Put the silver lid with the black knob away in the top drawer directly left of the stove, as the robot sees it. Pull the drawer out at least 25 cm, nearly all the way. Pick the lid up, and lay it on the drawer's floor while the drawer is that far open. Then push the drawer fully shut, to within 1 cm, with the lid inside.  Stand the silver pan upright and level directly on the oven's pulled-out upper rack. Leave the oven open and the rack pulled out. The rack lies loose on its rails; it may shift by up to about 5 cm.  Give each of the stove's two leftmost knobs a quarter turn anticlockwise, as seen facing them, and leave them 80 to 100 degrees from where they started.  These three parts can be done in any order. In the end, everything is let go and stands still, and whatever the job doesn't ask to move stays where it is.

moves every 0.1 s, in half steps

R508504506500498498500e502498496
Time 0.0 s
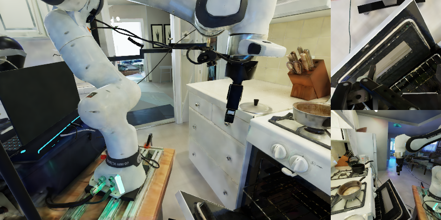C522 R544554357486599496540510591084e438461384

R527514524500492496500e513496489
R555528555501484490500e525492477
R585546593501474484500e544488466
R605564634503466480500e564486460
R612580675505460478500e584486461
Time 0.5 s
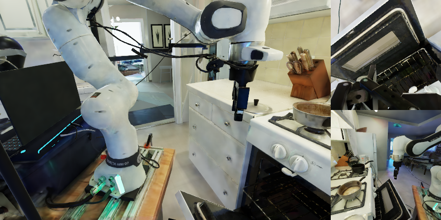C522 R556560372496600494527506596084e444460380

R606590710507456476500e602488470
R591596741509454474500e613492484
R567598762513452475500e616498502
R537598770515452475500e615504522
R505594767515454475500e606510540
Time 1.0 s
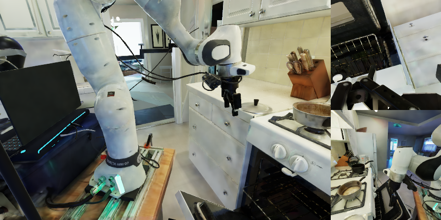C522 R569577421515599504495496600084e461459379

R478588753517456479500e593514553
R457578726515460481500e577516560
R449564689515466485500e559518559
R454550646511474487500e543516552
R467532594509482490500e528512538
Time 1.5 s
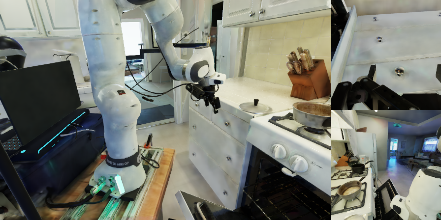C522 R560591461522596519470488595084e474461389

R487516547504492494500e515506521
R501504516
R510496501
R510494499
R508494500
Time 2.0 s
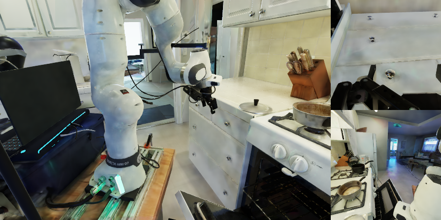C522 R558593465523595520468488594084e476462391

R506496502
R504496502
R504496502
R502498500
R502498500
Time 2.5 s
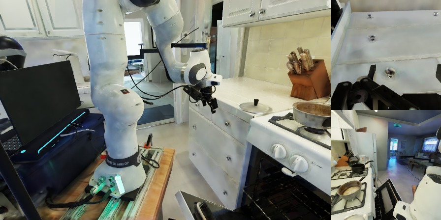C522 R559592465524595521468488594084e476462391

hold
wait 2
R522520507502500496492
R543538512504502492492
R553550515507502490493
R565568520507502490491
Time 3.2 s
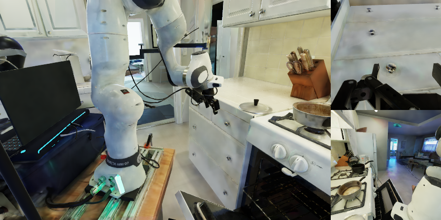C522 R564595466528593523468487594076e480464394

R573576524509502490491
R569570526509502490491
R573572528509504490489
R577572528509504488492
R571564526507504488494
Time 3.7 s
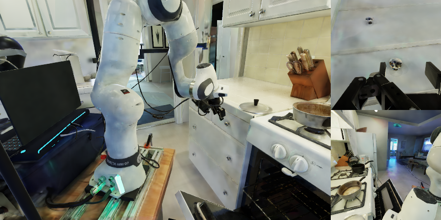C522 R575606469535590527469484594058e492472403

R569566526507502490494
R563564528507502490494
R557558525506502492494
R549550519504502494500
R539544516
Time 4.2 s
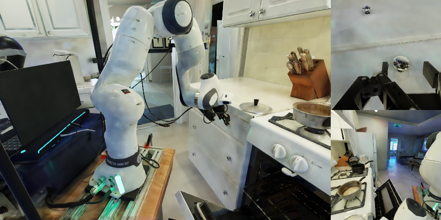C522 R584615473539587529469482593052e501481410

R531538514
R525532511
R522528509
R520526507
R518526507
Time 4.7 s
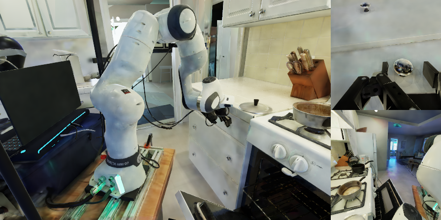C522 R587620475540587529469483593052e504485413

R518526507
R516526505
R514520505
R512516503
R510510501
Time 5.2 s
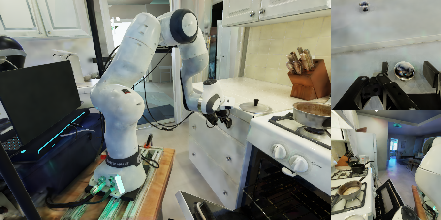C522 R589623476540587529469483593052e506488414

R508508498
R506506498
R506506498
R504506496
R504506498
R502504498
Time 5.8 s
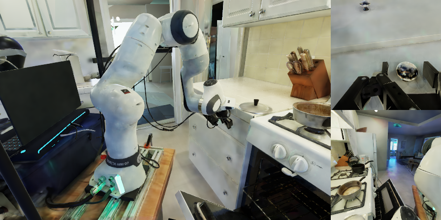C522 R590623475540587530469482594052e507488414

hold
hold
R498498504
hold
hold
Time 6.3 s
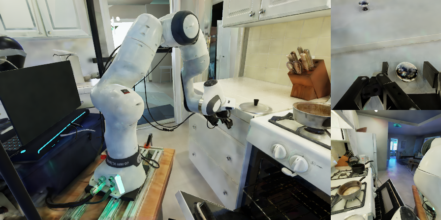C522 R590624476540587530469482593052e507489414

hold
hold
R500500498500500500460
R500500498500500500460
R498500498500500498460
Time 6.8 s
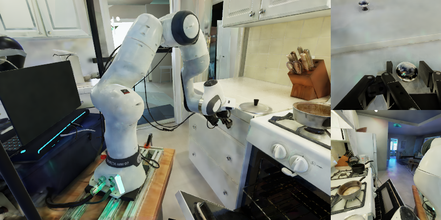C522 R590624476540587530470482593036e507489414

R498500500500500498460
R498500500500500498468
R498500498500500500469
R498500498500500500469
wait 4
R486500495
R474500491498498502490
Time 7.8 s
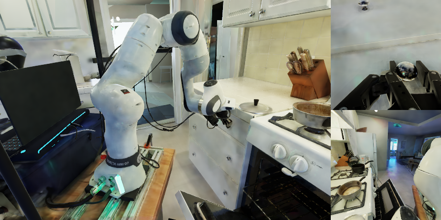C522 R590623476541586530470481593031e507489414

R451500483496498506490
R427500474494498508490
R402500466491498512490
R380500459489496515490
R378500459487496517490
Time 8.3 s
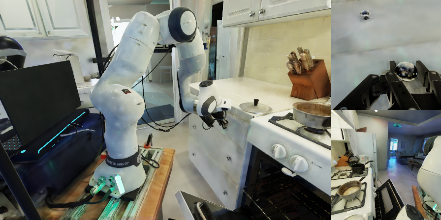C522 R582624473539587530470481593031e504486414

R372500457487496517490
R370500457487496519490
R376500457487496517490
R372500457487496519490
R370500457487496519490
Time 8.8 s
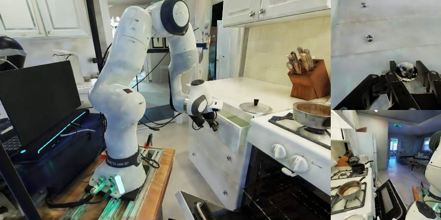C522 R566624468533590527469483594031e497479412

R376500459487496519490
R374500457487498519490
R370500457487498521490
R376500459487498519490
R372500457485498521490
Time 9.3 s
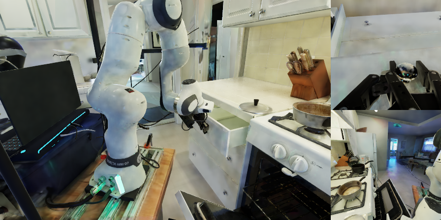C522 R551624463528593525469484594031e492475410

R372500459485498521490
R378500459485498521490
R400500466487498517490
R409500471489498515490
R419500473489498515490
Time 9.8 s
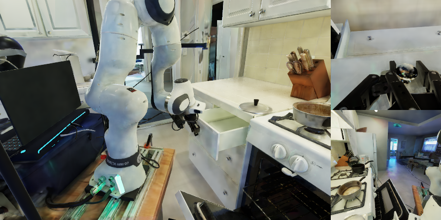C522 R537624458523595522469486594031e485470407

R427500476489498513490
R431500478489498513490
R435500480489498513490
R439500481491498514490
R443500483491498514490
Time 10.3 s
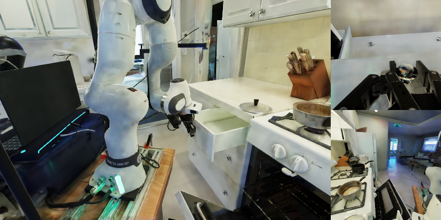C522 R531624456520596521469486594032e483469406

R445500483491498512490
R445500483491498512490
R449500485491498512490
R455500485491498512490
R459500488491498512490
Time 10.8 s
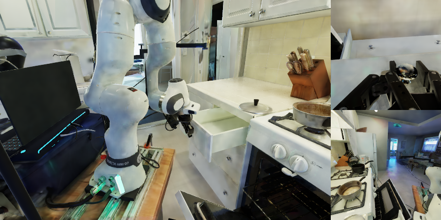C522 R528624455519596520469487594032e481468405

R463500488491498510490
R465500490491498510490
R466500490493500510490
R468500490493500510490
R474500493496500508490
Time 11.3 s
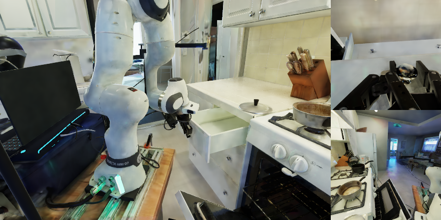C522 R525624454516597518469488594032e480467404

R482500495
R492500500
hold
R508500504
R508500504
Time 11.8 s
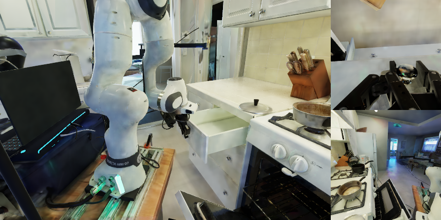C522 R522624453514598517469488594032e479466403

R510500505
R510500505
R510500505
R510500505
R508500504
R510500505
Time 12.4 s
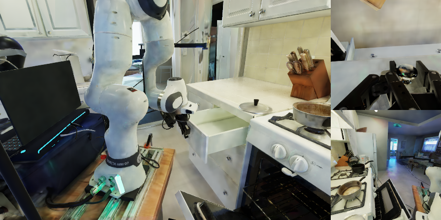C522 R522624453514598517469488594032e480466402

R508500504500500498524
R508500504500500498524
R508500504500500498524
R508500502500500498517
R504502496500500498508
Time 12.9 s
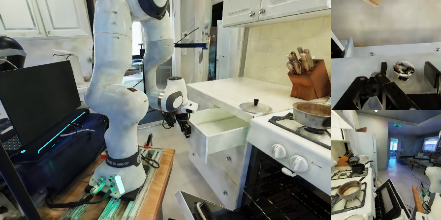C522 R523623454514597517469488594055e479466403

R502504494
R500504496
R500504496
R500504498
hold
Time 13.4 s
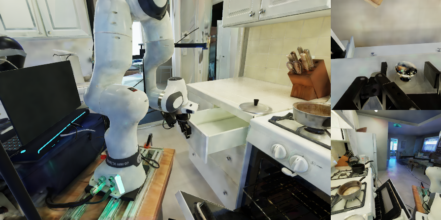C522 R523624453514598517469488594055e479466403

hold
hold
R498452498494500506500
R492404496485498511500
R490358495481498517500
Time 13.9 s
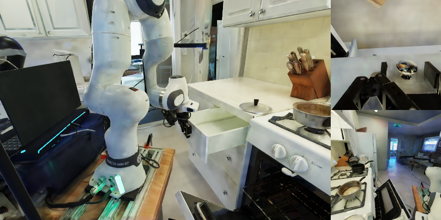C522 R523621453511599512469492595055e477465400

R486318499479498519500
R484350493487500513500
R499360486487502511500
R511376477485502511500
R551390477485502509500
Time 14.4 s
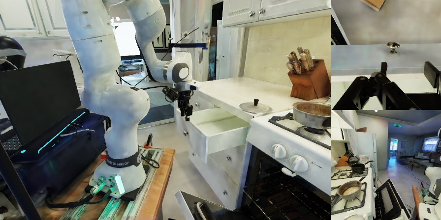C522 R523596455502600505469496595055e464459379

R589398479488500505500
R607420478490500501500
R610440476492500500500
R606454476492498500500
R579472480490498499500
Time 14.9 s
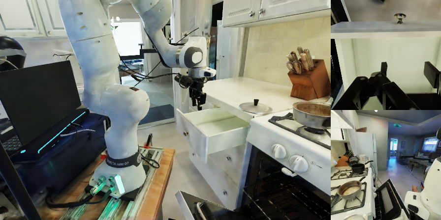C522 R540582453502600505469496595055e465459377

R579476484490498501500
R583474487490498501500
R593468485492500502500
R577472484492500502500
R579472486494500502500
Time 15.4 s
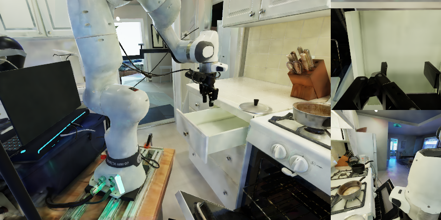C522 R554578453504600504468498595055e469460382

R581470486494500504500
R591466487494500504500
R575472488494500504500
R579472488494500504500
R581472488494500504500
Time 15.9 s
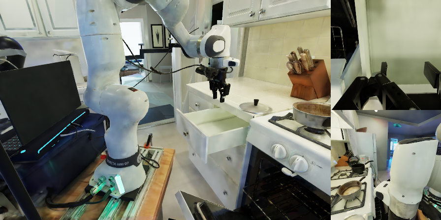C522 R568573452505600504468498595055e474461387

R591466489496500504500
R575472488496502504500
R579472488496502504500
R583470489494500504500
R591466489494500504500
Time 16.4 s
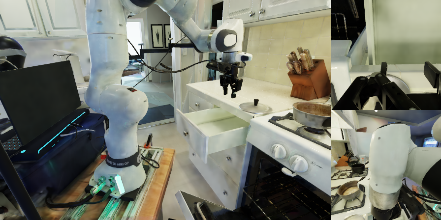C522 R582567452506600504468498595055e480463392

R577472488494500506500
R579474488496500506500
R583472489496500504500
R589470489
R577474488496502504500
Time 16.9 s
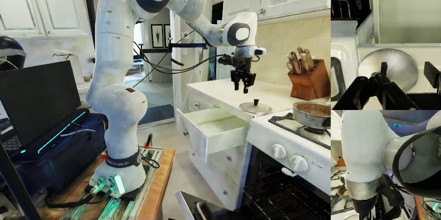C522 R596562451507600504468498595055e486467397

R571476490496502506500
R561480489496500506500
R557480489496500506500
R549482489496500504500
R541484488496502504500
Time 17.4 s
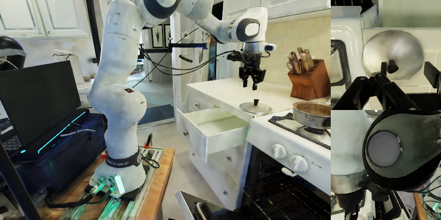C522 R606559451507600504468499595055e493471401

R535488488496502506500
R529488488496502506500
R527490487498500506500
R525490485
R525490485
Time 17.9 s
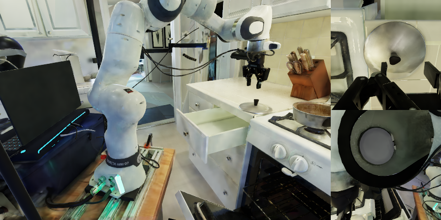C522 R610558451507600504468499595055e495473403

R519490485496502506500
R515492487496502504500
R509494486
R505496486498502506500
R503496484498502506500
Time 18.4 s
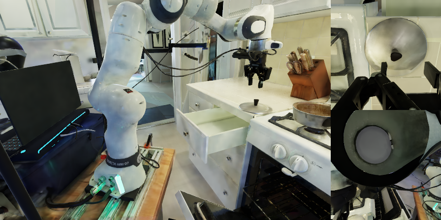C522 R612557451507600503468499595055e497475403

R503496484498502506500
R505496486
R504498492
hold
hold
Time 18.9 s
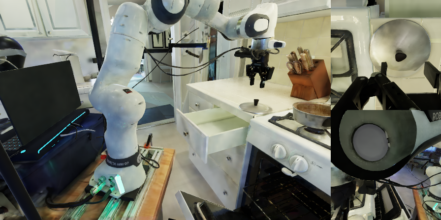C522 R612556449504600502469499595055e498475403

R498500504
hold
hold
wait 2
R506528500498500502500
R516556505498500504500
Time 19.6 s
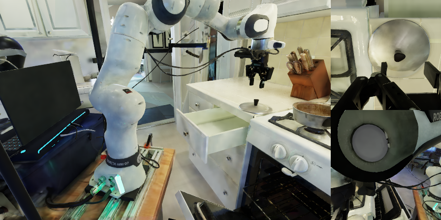C522 R612558450504600502468499595055e499476404

R520570507496500506500
R526586509496500506495
R529592512498500504495
R527574512
R523574511
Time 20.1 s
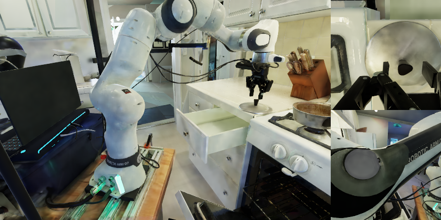C522 R614573450498600499469500595050e505482408

R522574509
R516554509
R512534507
R508514504
R508502504
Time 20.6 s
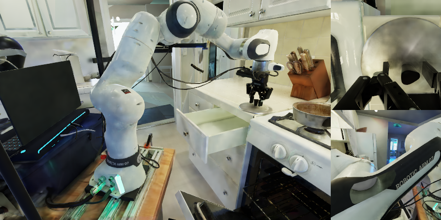C522 R616581451498600499469501595050e508486409

R506498504
R502500502502500496460
R498502500502500498460
R494502500500500500460
R494500500500500500462
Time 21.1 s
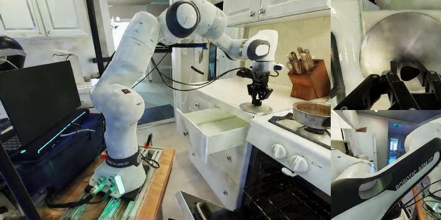C522 R617581451500600500469500595029e508486409

R494498500500500500471
R494496500500500500475
R494496500500500502475
R494496500500500502475
R496496498
R496496498
R498496498
R498496500
R498482498
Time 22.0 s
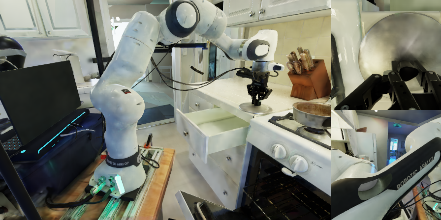C522 R616581451500600500469500595025e507485409

R496468498
R482434493
R471406488
R473420488
R481446489
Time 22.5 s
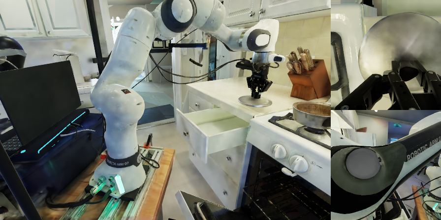C522 R614569451500600503469497595025e504481407

R487480489
R492502492492500500490
R496510494492500500490
R498508494492500500490
R502504496
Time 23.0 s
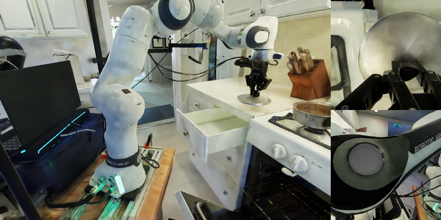C522 R612568450499600501467499595025e503479406

R504500498
R506500498
R506500498
R506500498
R504500500
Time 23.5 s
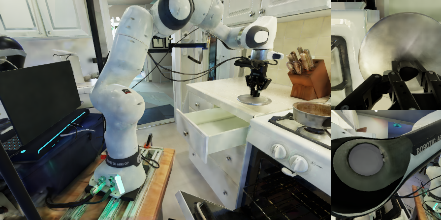C522 R612568450500600500468500595025e502479406

R504500500
R504500502
R504500502
R504500502
R504500502
hold
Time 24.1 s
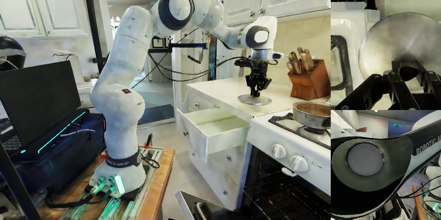C522 R612568450500600500469500595025e503480406

hold
hold
R472502504
R441502509
R411502511
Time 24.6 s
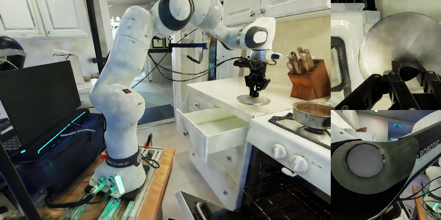C522 R610569451499600498469501595025e502479406

R417498507
R410494505
R404492503506500496490
R392496502506500494490
R410496501506500494490
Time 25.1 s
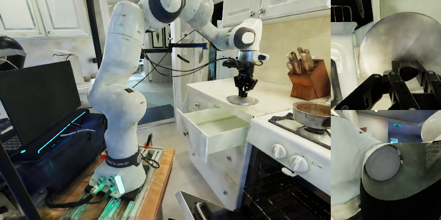C522 R597569454498600497469502595025e494473404

R402498503506498496490
R398498504506498496490
R388500506506498496490
R408498505506498494490
R405504507506498494490
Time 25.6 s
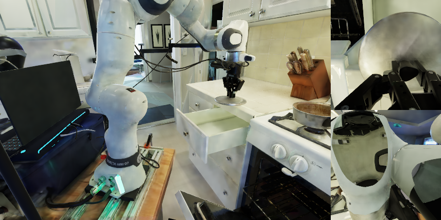C522 R583570456498600497469502595025e486467399

R401512507506498494490
R404516505506498494490
R406534505506498494490
R408548505508498494490
R426542502508498496490
